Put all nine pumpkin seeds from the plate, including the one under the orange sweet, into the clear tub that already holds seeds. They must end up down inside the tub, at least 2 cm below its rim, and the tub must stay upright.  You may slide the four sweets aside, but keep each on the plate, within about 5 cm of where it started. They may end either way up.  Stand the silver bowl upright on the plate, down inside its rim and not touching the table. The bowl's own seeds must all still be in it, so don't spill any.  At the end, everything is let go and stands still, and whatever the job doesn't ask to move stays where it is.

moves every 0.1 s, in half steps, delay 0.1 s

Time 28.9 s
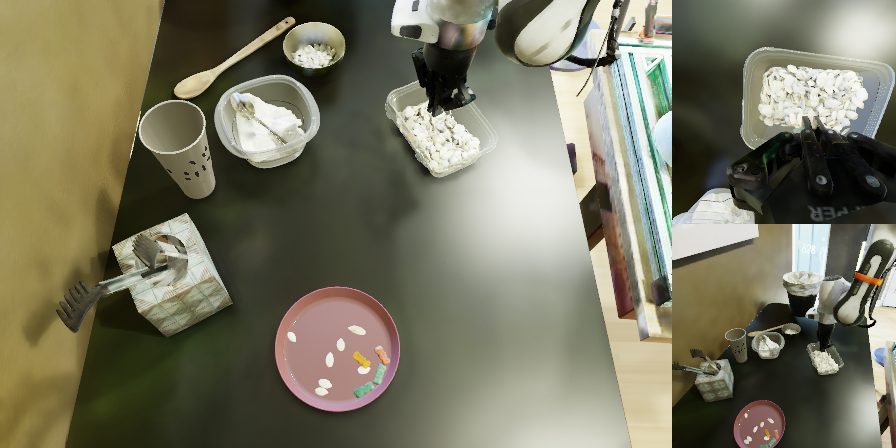C564 R542686396501600499556499417009e603526385

R507532508501482502491
R503532505501484502491
R500526504501486502491
R495520507501488502491
R492514507501488502491
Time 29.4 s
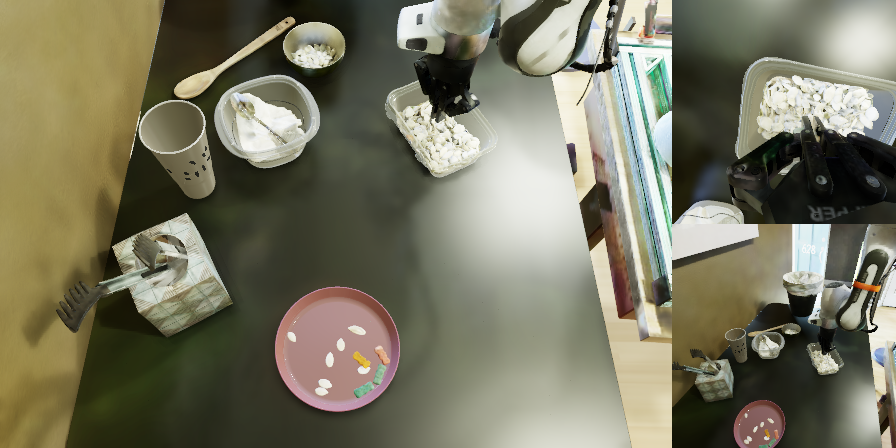C564 R545693397501600500561499421009e598530388

R489510506501488502491
R489510506501490502491
R489510506501490502491
R488504504501490502491
R488498504501492502491
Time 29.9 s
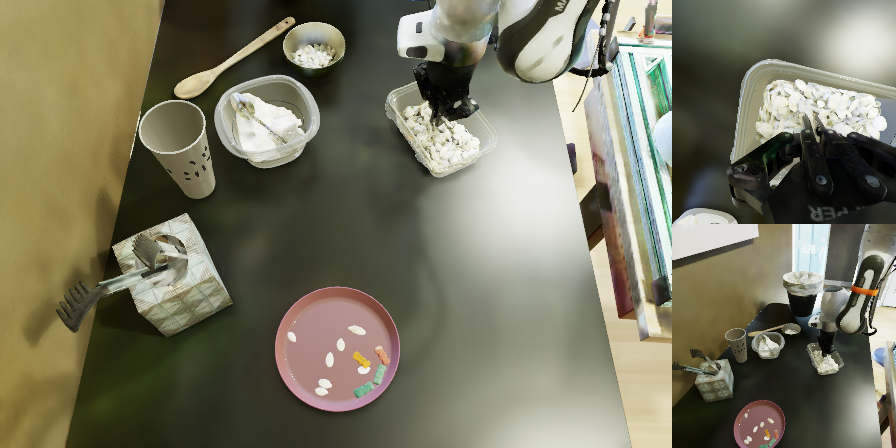C564 R545696398501600500563499423009e595532389

R488494502501492502491
R488490502502494504491
R490488503502494504491
R490488503501494502491
R494490501
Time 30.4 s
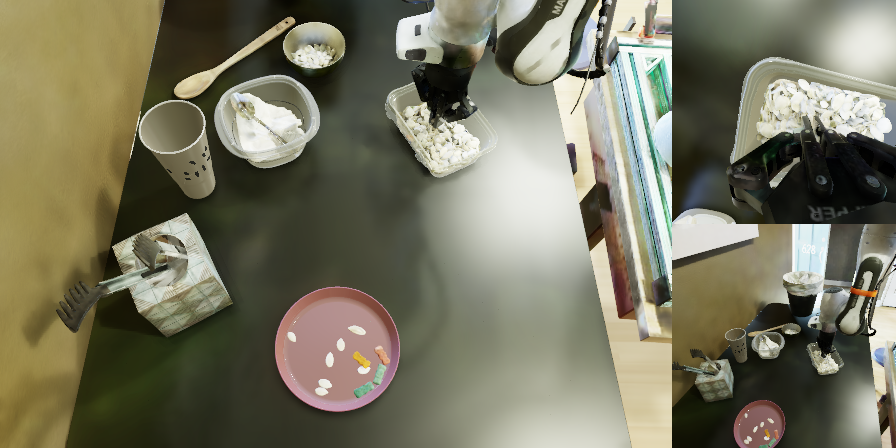C564 R544697398501600500565499424009e594533389

R494490501
R498492501
R502492499
R504492498
R504494498
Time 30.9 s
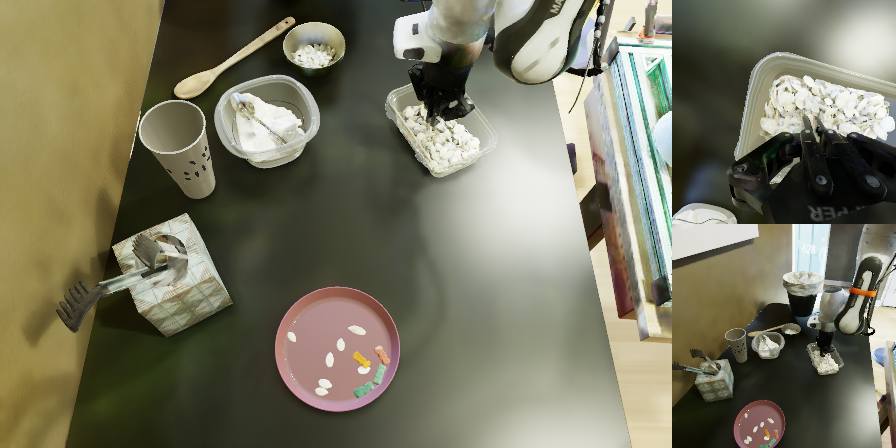C564 R543696398500600500566500425009e595533389

R506494499
R506496499
R505498497
R505498497
R505500497
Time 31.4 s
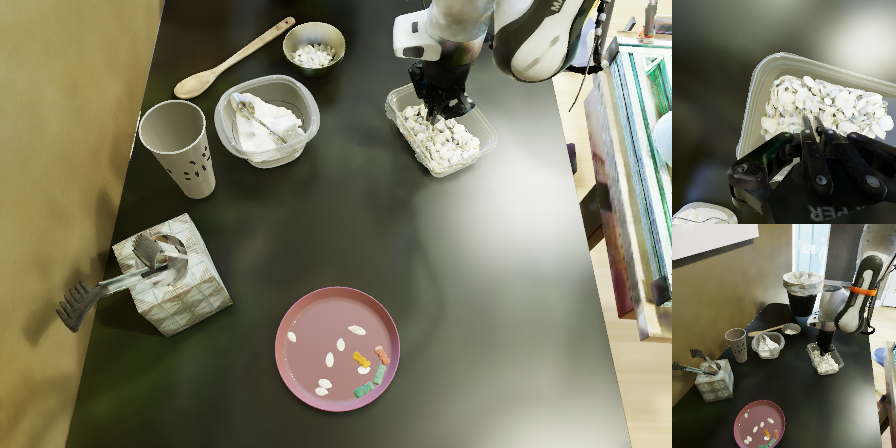C564 R543696398501600500566500425009e595532389

R504500498
hold
hold
hold
hold
R500500500499502503514
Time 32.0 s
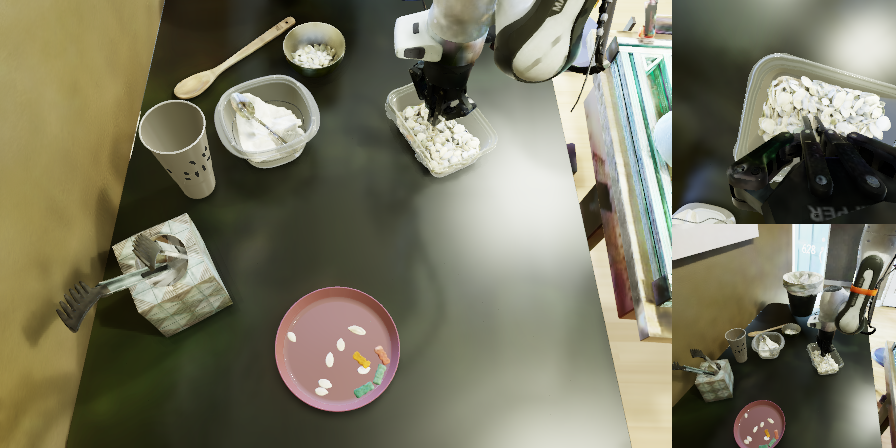C564 R544695398501600500566499425009e596531389

R500500500499500503514
R497456495499492503514
R493412488499484503505
R484402466501478502500
R478404446503478501500
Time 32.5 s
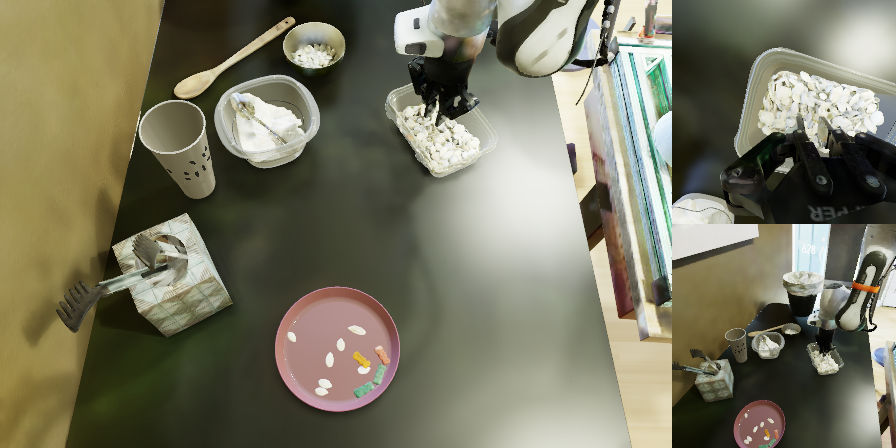C564 R542689396500600499570500428023e600529388

R477424433502478499500
R474456418500480500500
R470482411499480498500
R468498406499482498500
R472506431499488498500
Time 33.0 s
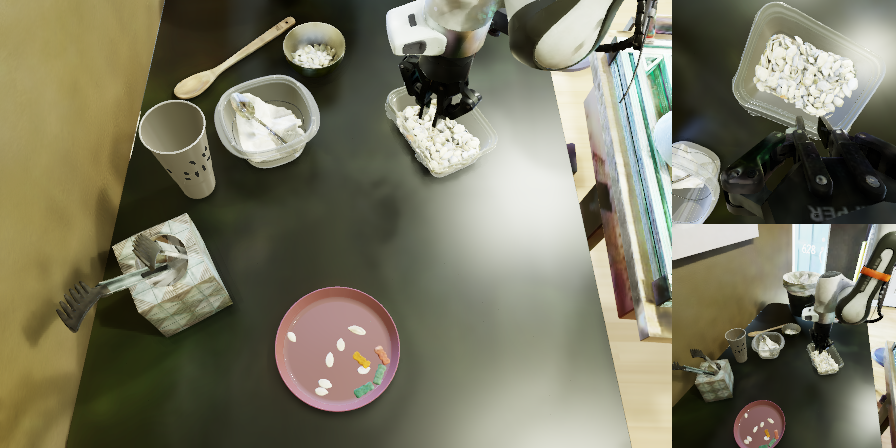C564 R538679383499600500579501439023e608523382

R464508429499490498500
R456512426499488498500
R449514414499486498500
R456518431499490498500
R454522427499490498500
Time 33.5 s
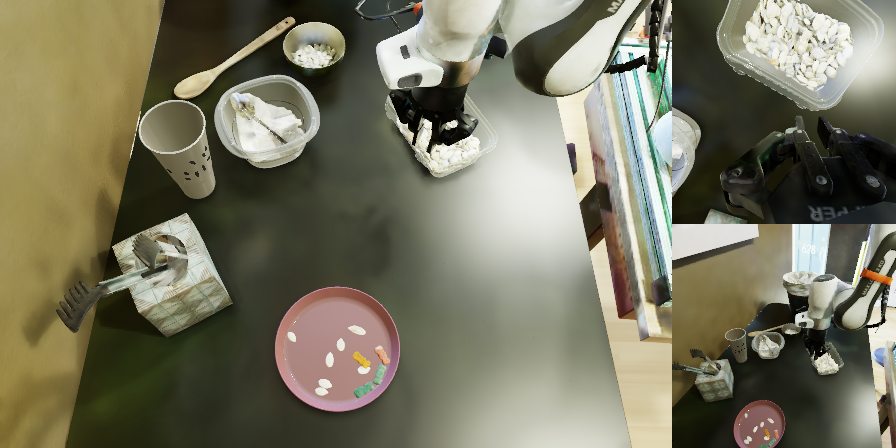C564 R533678369498600500585501447023e606524378

R453526425499488498500
R447528415499486498500
R455526429498490496500
R455528424500490496500
R453530421501488497500
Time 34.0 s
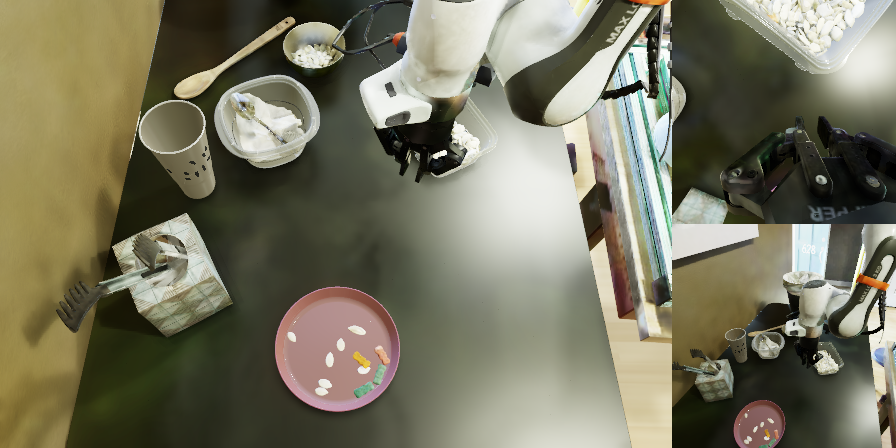C564 R527679356498600499589501455023e601526375

R447532410501486497500
R457530428499490498500
R455532424499490498500
R454532423501488497500
R450534411501486497500
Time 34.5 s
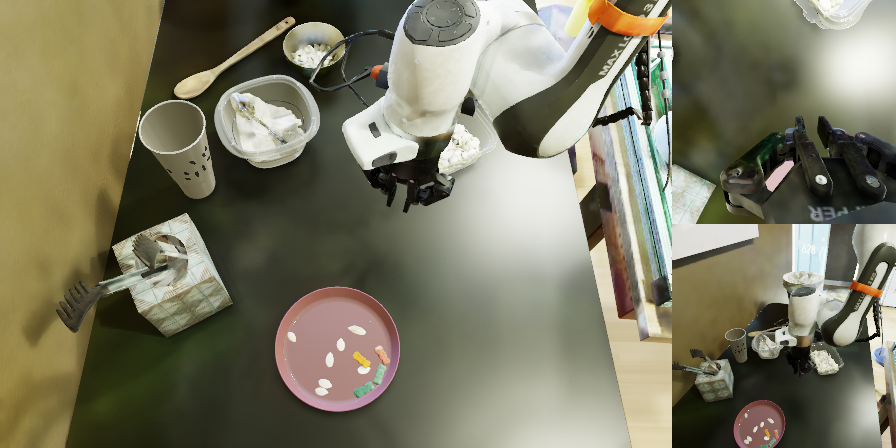C564 R522681345498600499593502463023e596530371

R457532425501490497500
R456534422501490497500
R455536420501488497500
R449536409501486497500
R458534427499490498500
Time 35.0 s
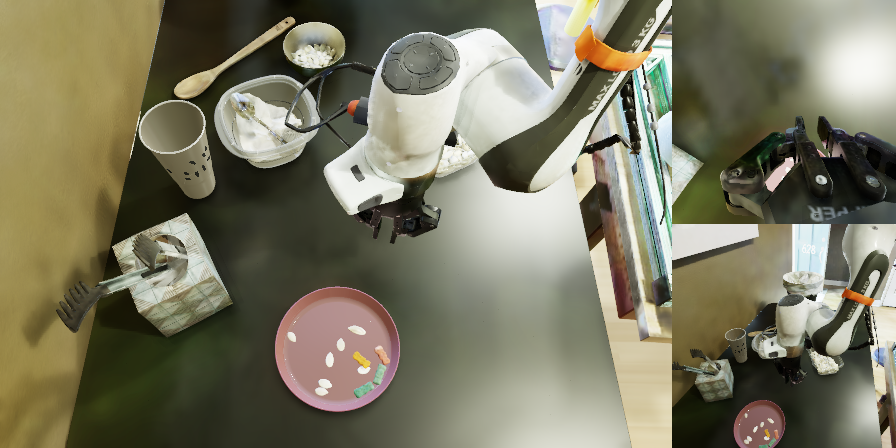C564 R516682332498600499596502472023e591534368

R457536421499488498500
R456538419501488497500
R451538408501484497500
R460536426501488497500
R458542423501488497500
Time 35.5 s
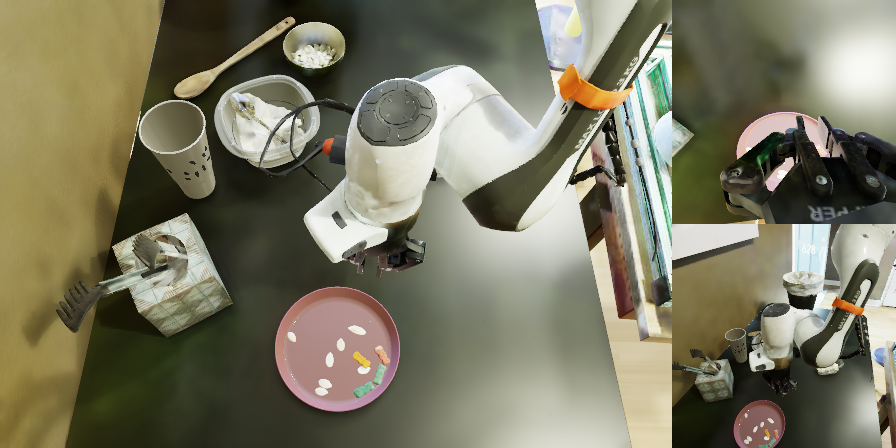C564 R511683318498600499598502480023e586539363

R457548421501486497500
R454552415501484497500
R461550428501486497500
R465554435501488497500
R469556446501488497500
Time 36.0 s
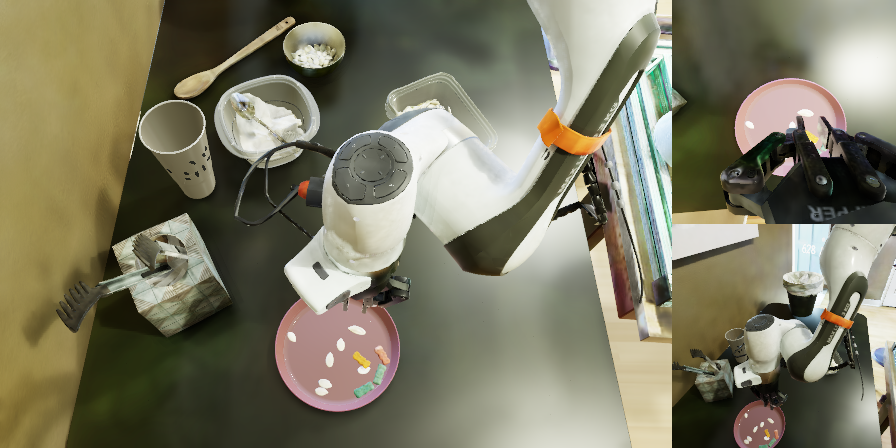C564 R506687307498600498599501487023e581546359

R472556452501488497500
R475554457502490499500
R477550462502492499500
R482546467502492499500
R484542470502492499500
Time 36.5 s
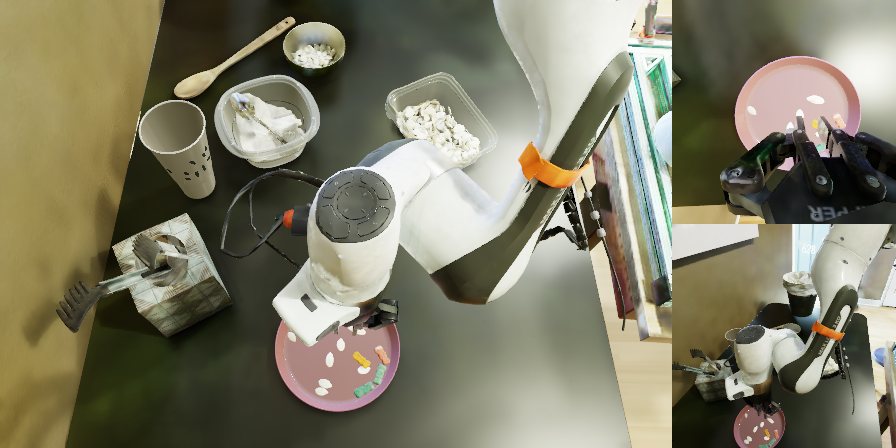C564 R502691300498600498600502492023e578552356

R486542474502494499500
R486540474501494497500
R487542475503494496500
R489538479503494496500
R492536481
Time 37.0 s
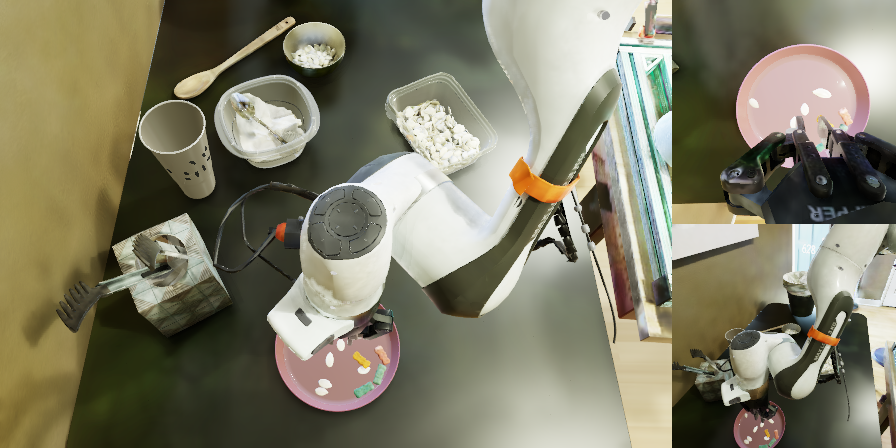C564 R501693298499600498600501494023e576555354

R494534485
R498532488
R498530488
R497528490
R496520493
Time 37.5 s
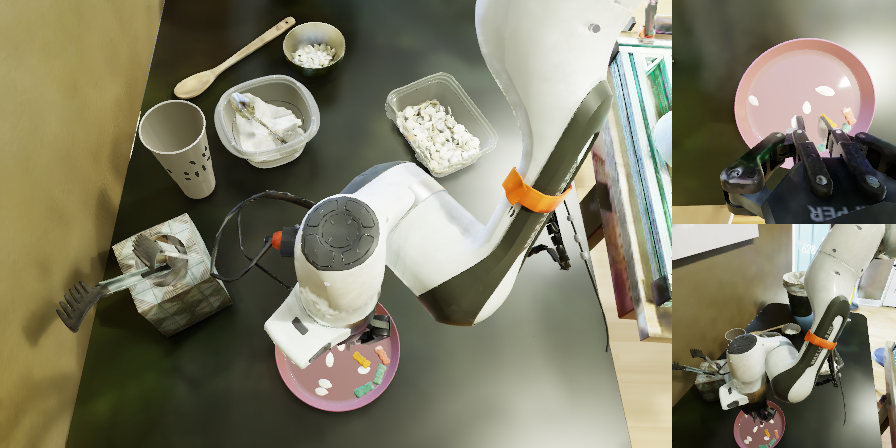C564 R501695296500600498600500496023e575557353

R495510498
R495502503
R497496504
R500494504
R502494504
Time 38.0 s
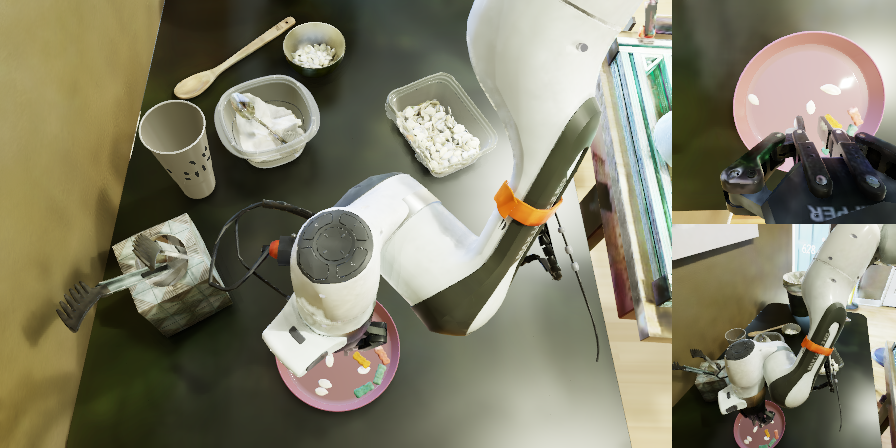C564 R499697296500600499600500496023e574559352

R504496503
R504496503
R504496503
R504496503
R504496503
R504496503
R508506511501504502500
R511514517
R515520519501508502500
R512516514499508503500
R507518505497506504500
R504518500497506504500
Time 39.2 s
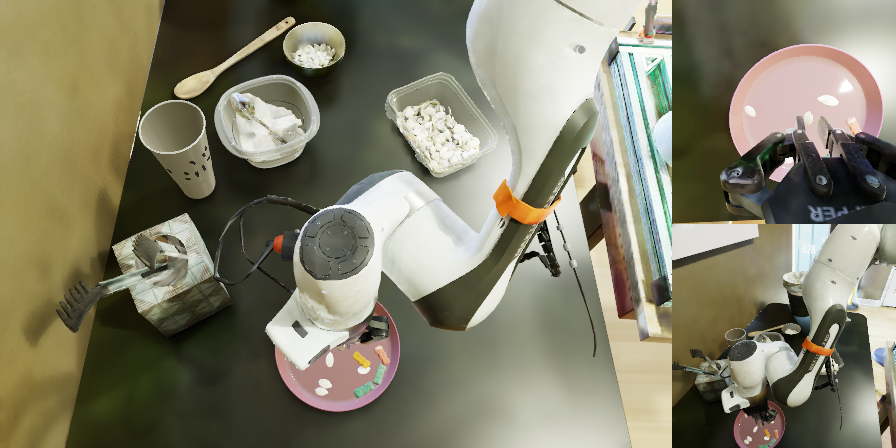C564 R501700299500600500600500495023e574559352

R503520496497506504500
R502524495497506504500
R500528491496504505500
R500530491496504505500
R499528489495504503500
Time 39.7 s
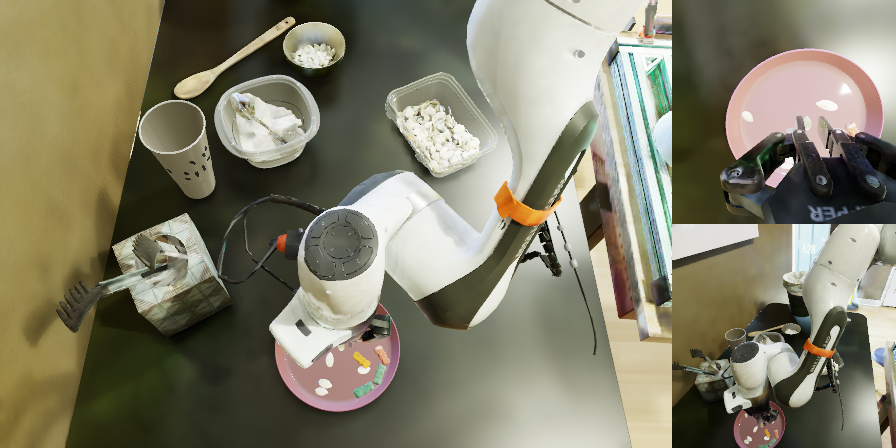C564 R501701300500600501600500495023e574560352

R499522489495504503500
R497518490495504503500
R494514489495504503500
R494514489495504503500
R496514493496504502500
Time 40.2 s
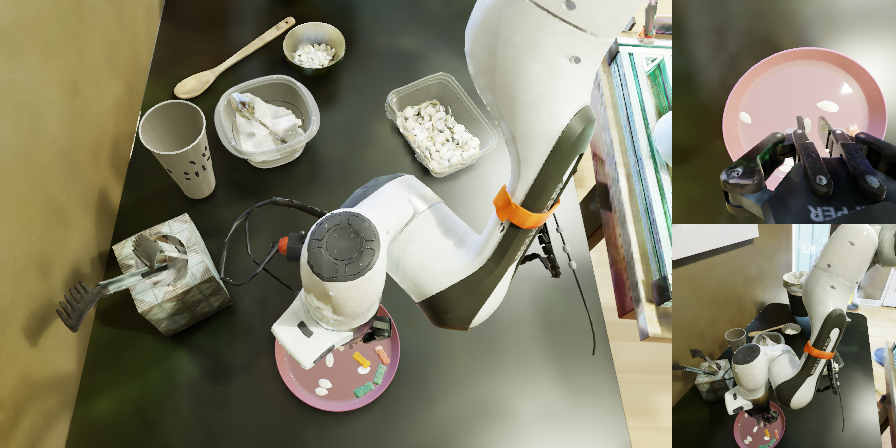C564 R502703299499600500600500494023e574561352

R497512495
R498506496
R496502497
hold
hold
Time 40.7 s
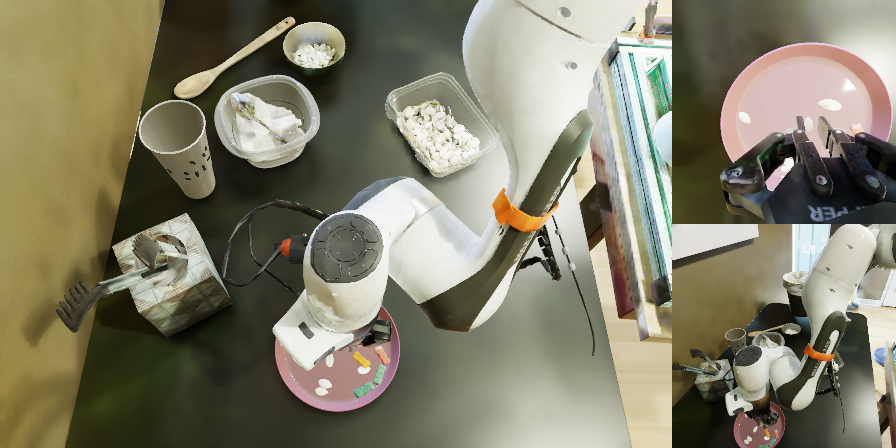C564 R501704299499600499600501493023e573561352

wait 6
R500502500500500500477
R503504501500500500477
R501504502500500500481
R504504503500500500491
R504504503500500500491
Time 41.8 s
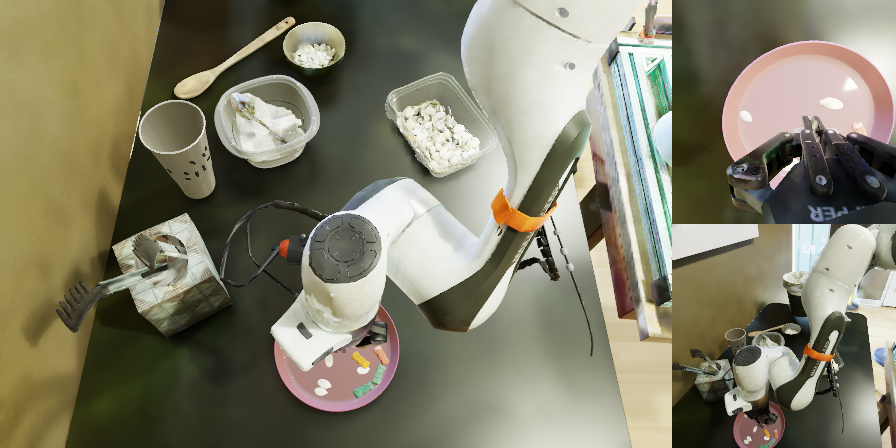C564 R501703299499600499600501493009e574559354

R504504503500500500491
R504504503
R504504503
R504504503
R504504503
R504504503
R504504503
R504504503
R504504503
R504504503
R512460518
R522416536
R535404561
R548398581
R562404594
R561424579
R567438578
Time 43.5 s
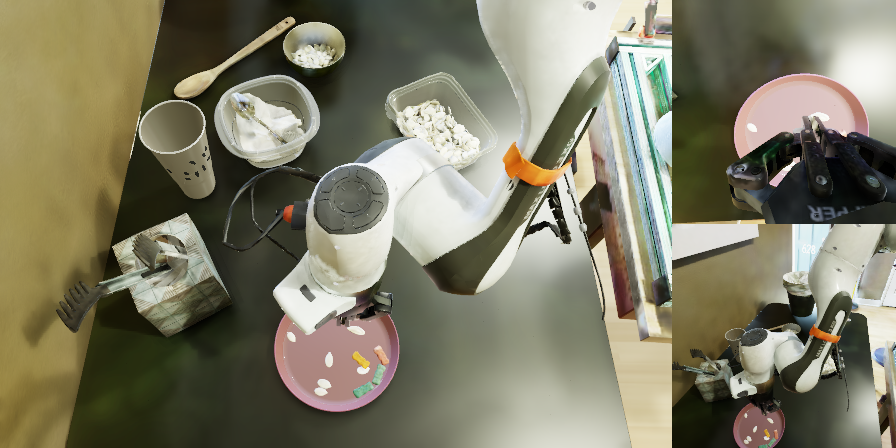C564 R503694309498600498600501491009e577552359

R569448581
R572452586
R563454575
R563452579
R562450582502496499491
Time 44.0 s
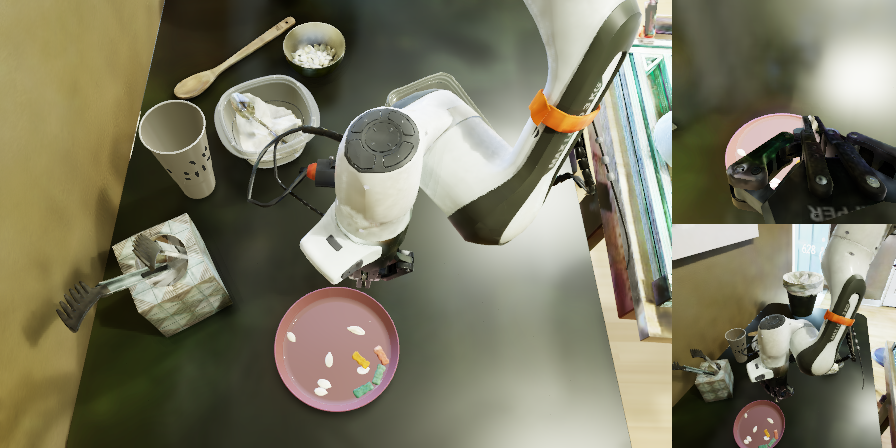C564 R511691322499600498600501491009e582543366

R566448589
R559452575
R560452577
R563452579
R567450587
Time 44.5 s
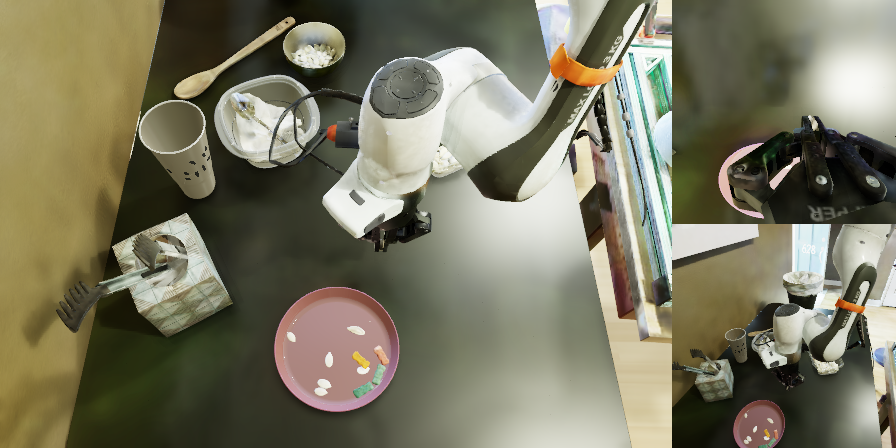C564 R518688336500600499600500492009e587537371

R559454572
R560452577
R562454578
R566454585
R557456572
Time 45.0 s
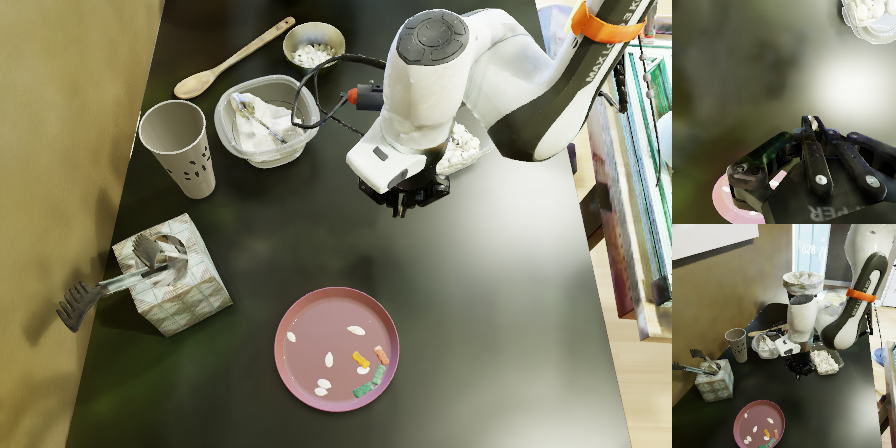C564 R525686350500600499600500492009e593532377

R559458575
R560460577
R564462586
R558464573
R557466576
